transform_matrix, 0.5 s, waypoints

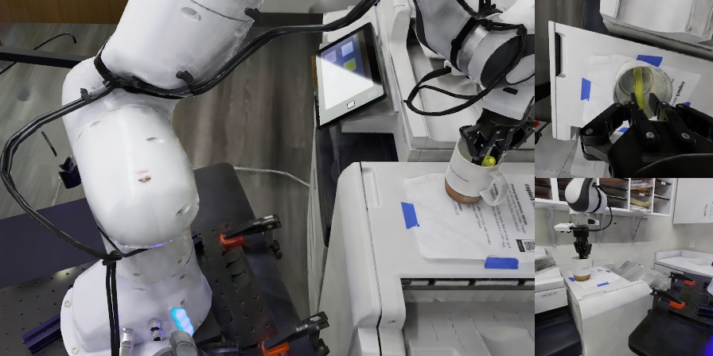R 616 59 100, -1 -1 -100, 99 -16 -1, 29. Camera -11 -460 839, 24 63 -74, 93 -36 0
matrix: 0.161 0.987 -0.008 0.616 0.987 -0.161 -0.007 0.059 -0.009 -0.006 -1.000 0.100; gripper: 0.029

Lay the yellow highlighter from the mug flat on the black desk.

matrix: 0.169 0.986 -0.005 0.615 0.986 -0.169 -0.002 0.059 -0.003 -0.005 -1.000 0.103; gripper: 0.000
